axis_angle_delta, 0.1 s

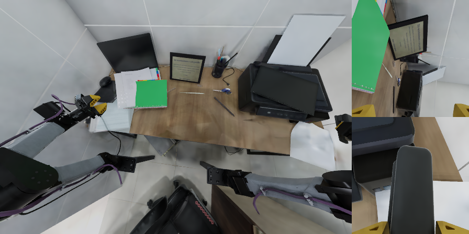R 277 -742 183, 63 -27 -72, -31 -95 9, 28. L 306 390 190, 80 -58 -17, 16 -7 98, 50. Camera 102 -59 628, 33 9 -94, 11 -99 -6

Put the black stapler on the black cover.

right position: 4.5 0.3 4.9; rotation: -0.82 -0.49 -0.30 6.2; gripper: 0.0
left position: 0.0 0.0 0.0; gripper: 4.9
